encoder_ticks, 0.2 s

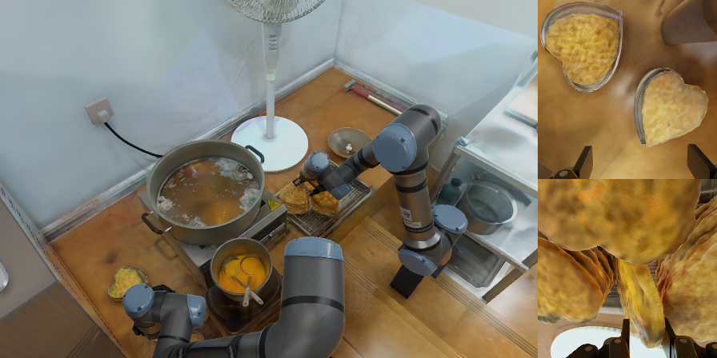R joints 92 -62 126 -176 -105 -176, 564 -286 115, 39 -24 -89, 14 97 -21, 31. L joints -49 -90 -130 -51 90 91, 389 529 195, -1 0 -100, -78 -63 0, 87. Camera -78 540 1390, 45 -44 -78, -69 -72 0
3092,1339,3477,40,856,45,31,1486,1028,571,1473,3076,3087,87

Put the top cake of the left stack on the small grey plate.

3086,1336,3480,37,859,39,32,1486,1028,571,1473,3076,3087,87
